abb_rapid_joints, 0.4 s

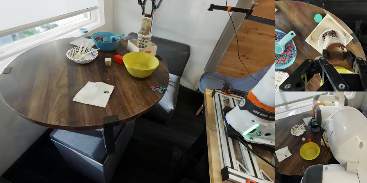R joints -25 12 0 -98 1 112 -118, 575 -268 219, 3 -1 -100, -100 -4 -3, 44. Camera 365 513 371, 19 -73 -66, -93 -34 11
MoveAbsJ [-25.1,11.8,0.1,-97.6,0.7,111.9,-118.0], vmax, fine, tool0;
g_MoveTo 43.9;

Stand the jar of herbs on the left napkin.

MoveAbsJ [-21.6,8.9,2.1,-95.2,-0.7,104.8,-111.8], vmax, fine, tool0;
g_MoveTo 3.5;
